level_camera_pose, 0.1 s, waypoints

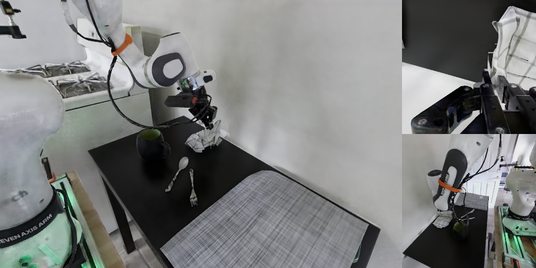R 40 392 684, 38 92 1, -70 28 66, 9. Camera 514, 1 53 85, 100 -2 0
R510598421538592501430528566009

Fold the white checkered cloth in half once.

R508598425559578479444559558000
